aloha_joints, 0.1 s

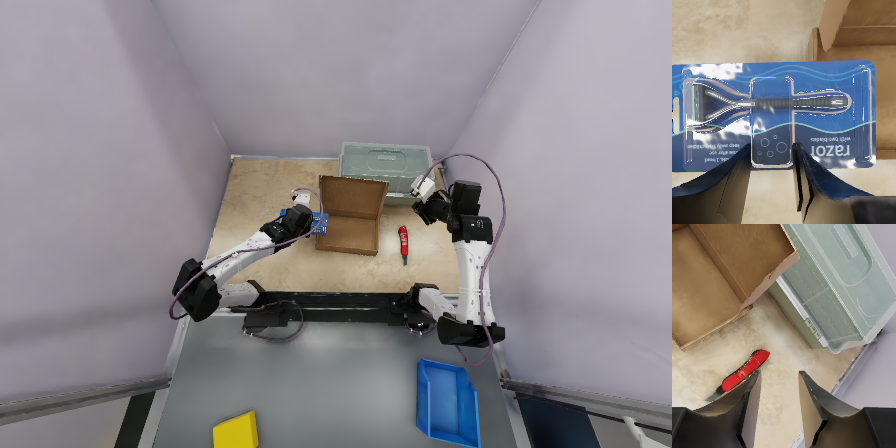R joints -7 56 74 -56 -28 -50, 266 -269 311, 71 40 -58, 67 -63 38, 36. L joints -41 70 48 -25 -25 -23, 273 144 146, 72 -7 -69, -11 -99 -1, 39. Camera -160 20 978, 47 -1 -88, 0 -100 2
[-0.712, 1.227, 0.832, -0.434, -0.432, -0.409, 0.43, -0.119, 0.986, 1.288, -0.983, -0.483, -0.868, 0.39]

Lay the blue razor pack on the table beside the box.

[-0.548, 1.126, 0.712, -0.351, -0.287, -0.256, 0.00, -0.119, 0.986, 1.288, -0.983, -0.483, -0.868, 0.40]
